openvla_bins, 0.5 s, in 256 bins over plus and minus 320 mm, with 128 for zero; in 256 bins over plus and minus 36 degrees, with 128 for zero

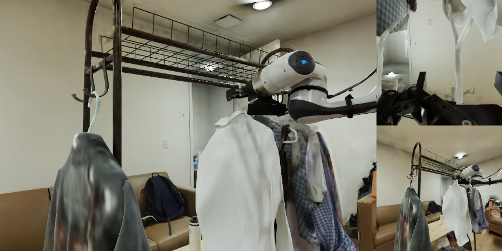R 194 -103 965, -30 18 94, -95 1 -30, 88. Camera 803, -2 -100 4

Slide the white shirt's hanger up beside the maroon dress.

129 128 125 128 128 128 255
